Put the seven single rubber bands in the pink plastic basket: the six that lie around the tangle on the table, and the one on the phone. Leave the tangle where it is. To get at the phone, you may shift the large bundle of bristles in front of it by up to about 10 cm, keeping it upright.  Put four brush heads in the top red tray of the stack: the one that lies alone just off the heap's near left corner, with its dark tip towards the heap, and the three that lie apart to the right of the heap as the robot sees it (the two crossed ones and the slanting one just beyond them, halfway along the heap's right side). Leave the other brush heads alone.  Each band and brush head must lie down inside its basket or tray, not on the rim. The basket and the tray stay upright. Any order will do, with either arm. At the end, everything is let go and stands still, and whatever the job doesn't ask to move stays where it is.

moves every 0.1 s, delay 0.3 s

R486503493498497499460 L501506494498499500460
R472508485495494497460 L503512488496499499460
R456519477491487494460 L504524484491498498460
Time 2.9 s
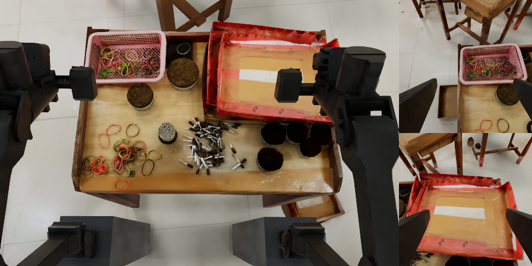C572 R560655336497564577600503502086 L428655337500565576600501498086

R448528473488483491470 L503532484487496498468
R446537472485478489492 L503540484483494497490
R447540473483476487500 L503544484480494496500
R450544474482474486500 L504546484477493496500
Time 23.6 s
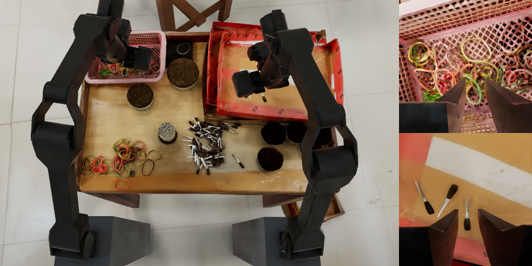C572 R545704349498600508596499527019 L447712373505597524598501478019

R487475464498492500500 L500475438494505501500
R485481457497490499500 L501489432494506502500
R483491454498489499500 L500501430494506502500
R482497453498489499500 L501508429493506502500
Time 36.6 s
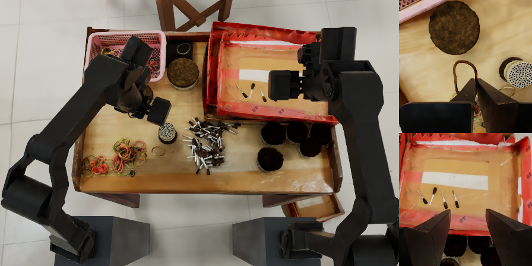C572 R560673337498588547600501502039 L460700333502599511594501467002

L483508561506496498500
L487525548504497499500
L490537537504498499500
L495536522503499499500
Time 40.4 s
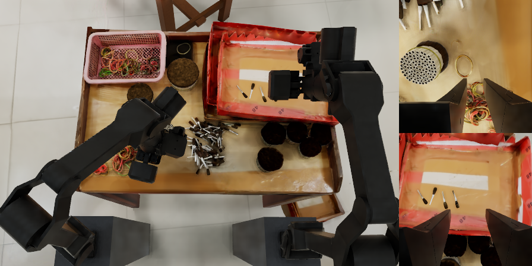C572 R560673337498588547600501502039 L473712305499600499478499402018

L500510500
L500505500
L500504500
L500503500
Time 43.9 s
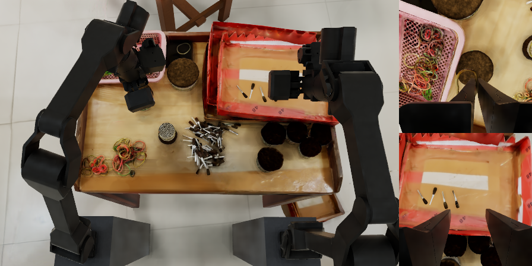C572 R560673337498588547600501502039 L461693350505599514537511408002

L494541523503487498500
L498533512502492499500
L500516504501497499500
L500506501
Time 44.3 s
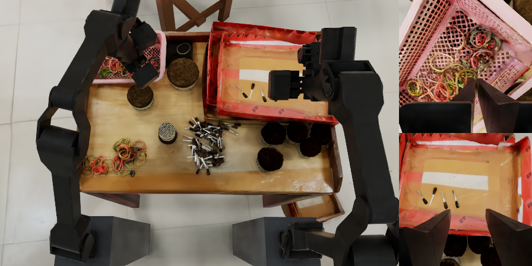C572 R560673337498588547600501502039 L457707368505597522563514424002

hold
hold
hold
hold
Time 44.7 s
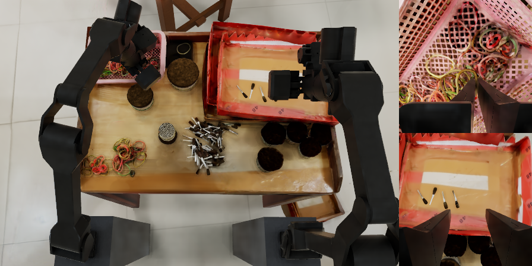C572 R560673337498588547600501502039 L456714370505597524567515427002

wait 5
L500498500500500500515
L500497500500500500515
L504484502501499498508
L508472503502497496500
L524462508505494492500
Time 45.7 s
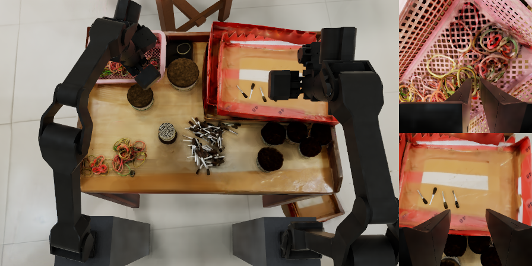C572 R560673337498588547600501502039 L456713370505597524567515427014

L537459512506491488500
L552470517507489485500
L558483520508488484500
L554505518506490487500
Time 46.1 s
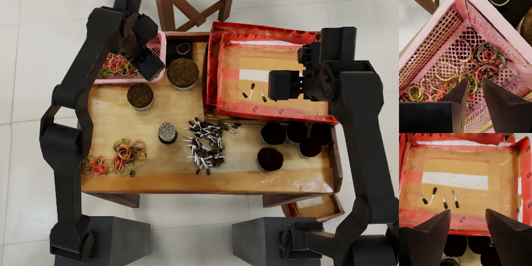C572 R560673337498588547600501502039 L462702373510595529572513432017

L546518517506492489500
L528525511504495493500
L515524506502497495500
L505513503
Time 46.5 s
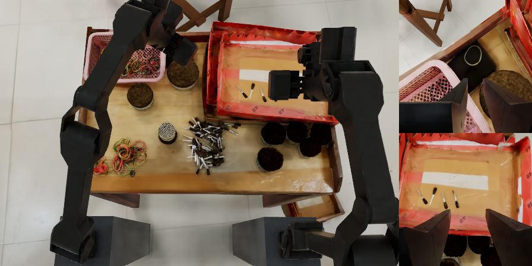C572 R560673337498588547600501502039 L484698379523589540583503445017

L502504501
hold
hold
hold
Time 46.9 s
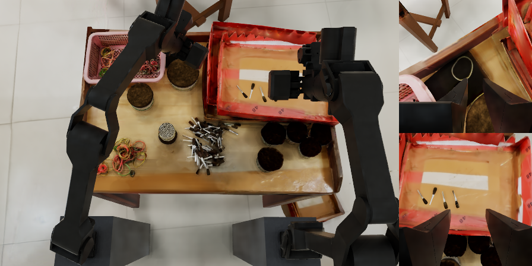C572 R560673337498588547600501502039 L490705381526586543585500448017

L504512507
L508525513
L509527516
L508525515
L506515510
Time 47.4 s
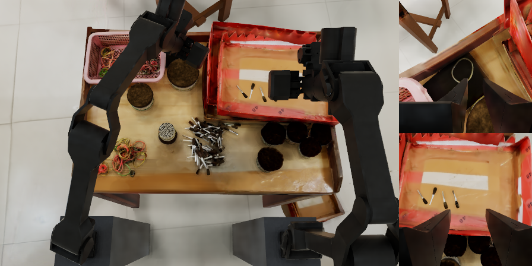C572 R560673337498588547600501502039 L490708383527586543585500448017

L503510505501500500500
L502506502
L501505501500499500500
L500503500
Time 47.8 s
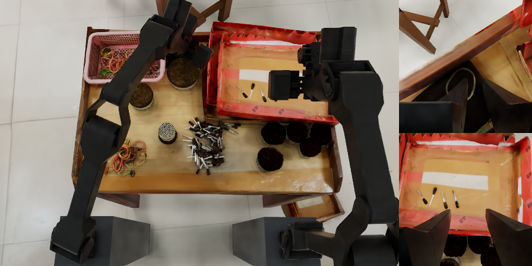C572 R560673337498588547600501502039 L493717388527586543585500448017

L500503500
L500504500
L500505500
L500505500500500500488
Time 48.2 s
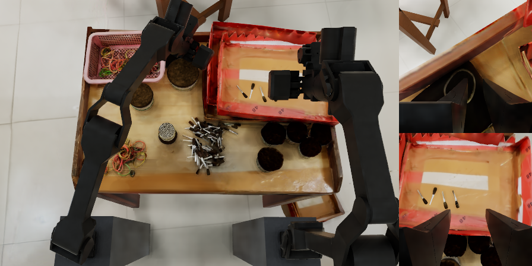C572 R560673337498588547600501502039 L494718388527586544586500448017

L500505500499500500488
L500503500
L500503499499500501505
L499497499
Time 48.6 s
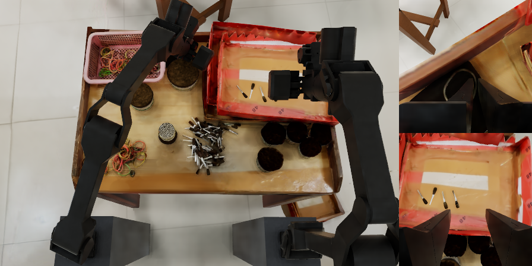C572 R560673337498588547600501502039 L494719388527586544586500448003

L499493499
L496484493
L493475487
L491469484
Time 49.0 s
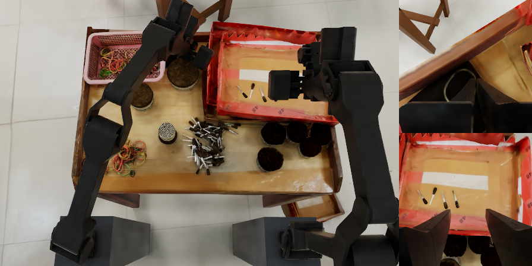C572 R560673337498588547600501502039 L494719388526586543586500448002

L491468483
L494481489
L498494496
hold
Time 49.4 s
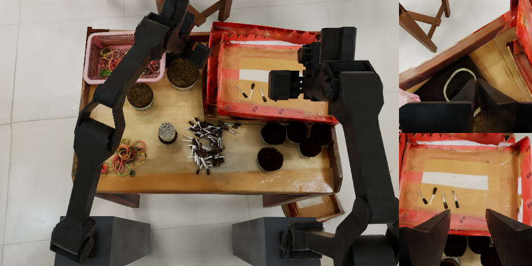C572 R560673337498588547600501502039 L491709384526586543586500449002

hold
hold
hold
hold
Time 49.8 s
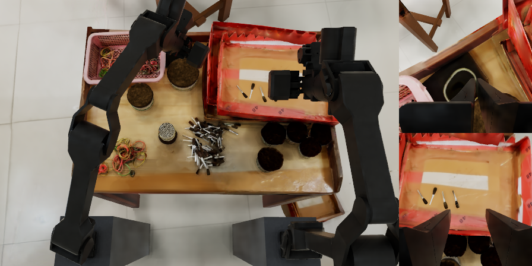C572 R560673337498588547600501502039 L490705382526586543586500449002

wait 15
L495487499500499500500
L491475497498498501500
L470474493495495503500
L452479490493492505500
L442503489489490507500
L443520488487489507500
L454534490489491506500
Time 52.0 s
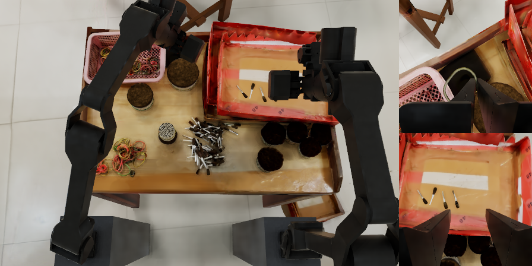C572 R560673337498588547600501502039 L483697380522589540588500452002

L463540492491493505500
L478534495495495503500
L488525497497497502500
L495513499
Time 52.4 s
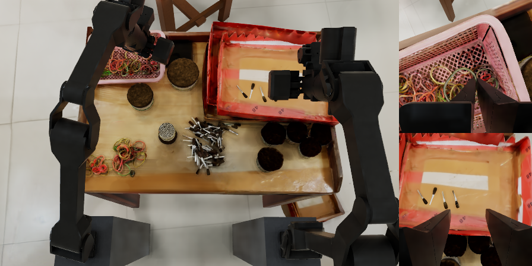C572 R560673337498588547600501502039 L462705377509595529594502465002

L498503500
hold
hold
hold
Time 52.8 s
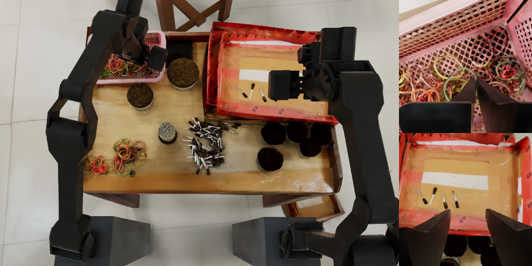C572 R560673337498588547600501502039 L457713376505597525594503467002

L500498500500500500516
L500497500500500500516
L493489491501499500508
L487482481502497499500
L479470470504494499500
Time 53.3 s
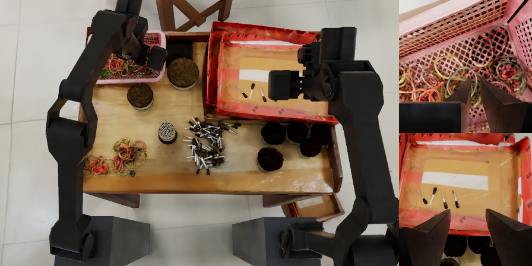C572 R560673337498588547600501502039 L457713376505597525595503467015

L475460465506491498500
L473455461507489498522
L473455461508488497522
L472455461508488497511
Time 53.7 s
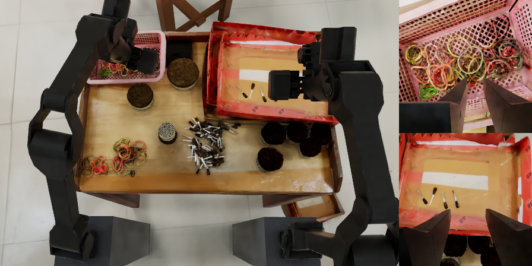C572 R560673337498588547600501502039 L451703368505595529596503473018

L472456460508488497500
L472462461506490498500
L473469461505492499500
L478484469503495499500
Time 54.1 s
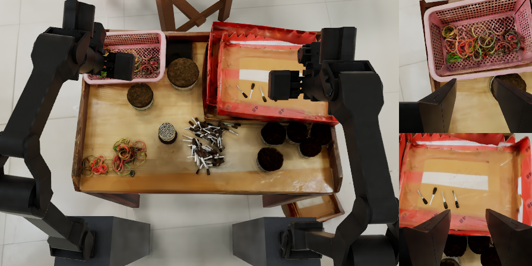C572 R560673337498588547600501502039 L440684353503591541599502489041

L484494477502497499500
L492501488
L498501496
hold
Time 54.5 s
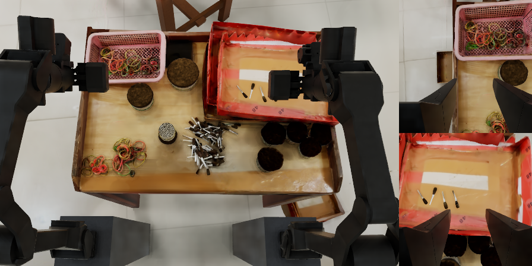C572 R560673337498588547600501502039 L429673340500588547600500500040

hold
hold
hold
hold
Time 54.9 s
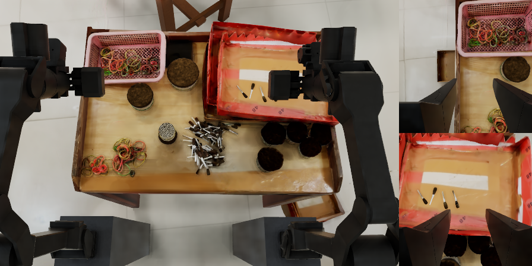C572 R560673337498588547600501502039 L428673338500588547600500501040

hold
hold
hold
hold
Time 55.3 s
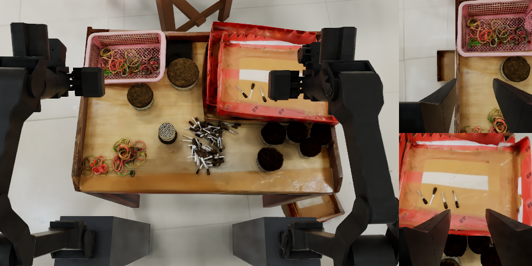C572 R560673337498588547600501502039 L428673338500588547600500501040

hold
hold
hold
hold
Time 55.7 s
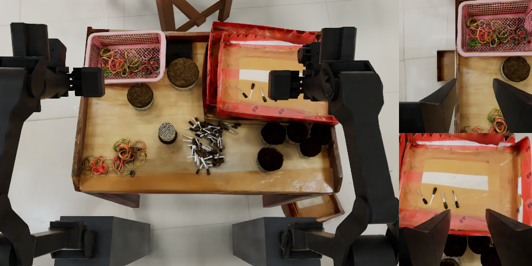C572 R560673337498588547600501502039 L428673338500588547600500501040

hold
hold
hold
hold
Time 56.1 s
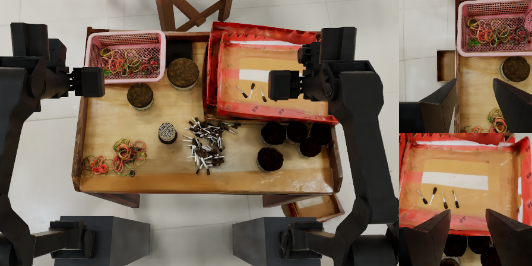C572 R560673337498588547600501502039 L428673338500588547600500501040

done
